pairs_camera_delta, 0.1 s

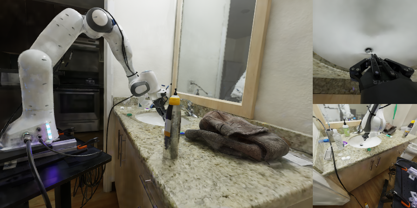R 59 106 1036, 34 88 34, -46 -16 87, 8. Camera 242, 5 -99 -15

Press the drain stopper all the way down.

position x=+26 y=+19 z=+14 rotation rx=+1.6 ry=+1.0 rz=-2.7 grip=-7
